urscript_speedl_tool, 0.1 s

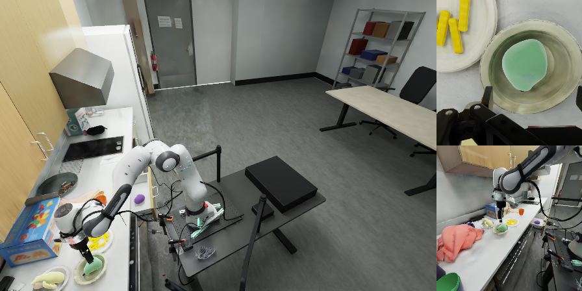R -652 1065 551, -5 100 -4, 76 1 -65, 88. Camera 1377, 0 58 82, 100 0 0

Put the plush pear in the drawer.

speedl(in_tool([0.025, 0.015, -0.005, 0.01, 0.11, -0.14]), a=5)
rq_move(0)
